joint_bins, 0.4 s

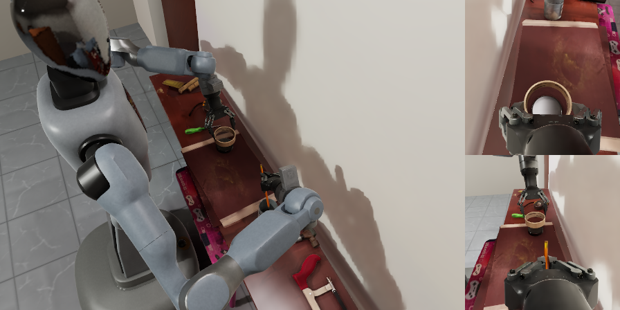R joints -26 30 -10 91 32 -11 -71, 441 -162 188, 2 80 -60, 100 -5 -2, 6. L joints 29 -38 13 -102 -5 36 67, 421 131 82, 6 -50 -86, -99 -11 0, 87. Camera 82 -748 1201, 23 55 -80, 92 -40 0

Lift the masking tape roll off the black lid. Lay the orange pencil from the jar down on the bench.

137 123 118 131 136 127 131 0 126 129 131 128 127 128 127 114
